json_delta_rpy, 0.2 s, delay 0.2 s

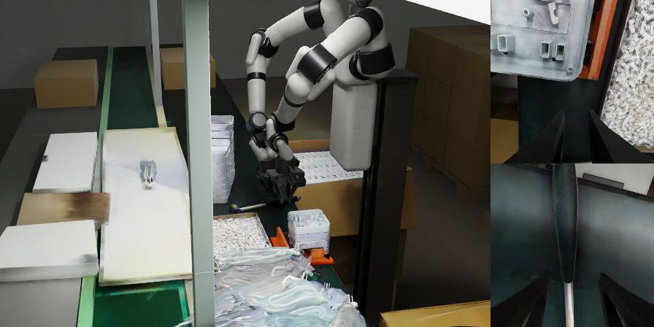R 212 -110 58, -16 -4 -99, -21 98 0, 44. L 230 122 142, 0 8 -100, 99 13 1, 21. Camera 679 1745 944, -18 -91 -38, -98 20 0

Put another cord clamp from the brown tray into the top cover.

{"right": {"grip": 0.51}, "left": {"position": {"x": 6.7, "y": -8.5, "z": -3.2}, "rotation": {"roll": -0.3, "pitch": -0.4, "yaw": -1.4}, "grip": 0.25}}
